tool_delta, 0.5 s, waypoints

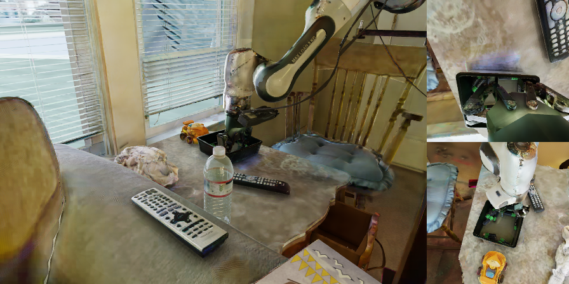R 77 434 884, 0 100 0, -75 0 -67, 59. Camera 449, 1 40 92, 100 -2 0

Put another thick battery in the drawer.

R500499485500500500452
